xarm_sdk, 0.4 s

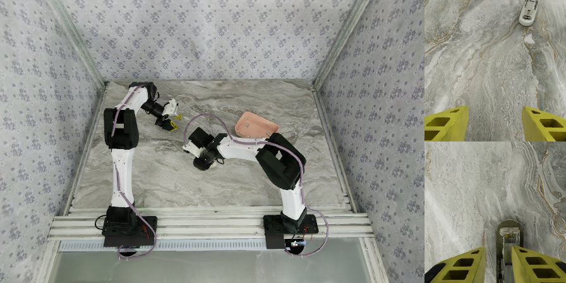R 258 40 32, 17 31 -93, 87 -49 0, 22. L 443 149 63, -15 -73 -66, -98 20 0, 45. Camera -172 -6 948, 50 0 -86, -1 -100 0
right.set_servo_cartesian([258.3, 39.9, 31.9, -179.8, -20.8, 60.5])
right.set_gripper_position(199)
left.set_servo_cartesian([443.0, 148.6, 63.2, -179.7, -48.3, -102.0])
left.set_gripper_position(409)

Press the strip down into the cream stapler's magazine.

right.set_servo_cartesian([261.3, 45.6, 35.3, -179.7, -20.8, 60.6])
right.set_gripper_position(201)
left.set_gripper_position(412)
